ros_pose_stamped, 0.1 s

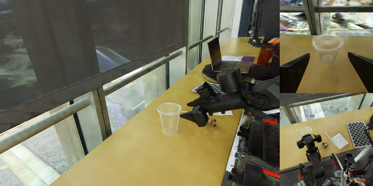R 559 46 127, 91 7 -40, 8 -100 0, 86. Camera 353 596 473, 56 -72 -41, -81 -58 -9
pose: {position: {x: 0.5586, y: 0.0459, z: 0.1271}, orientation: {x: -0.836, y: -0.035, z: -0.547, w: 0.020}}
gripper: {position: 0.0860}

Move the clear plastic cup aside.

pose: {position: {x: 0.5679, y: 0.0472, z: 0.1206}, orientation: {x: -0.833, y: -0.034, z: -0.552, w: 0.021}}
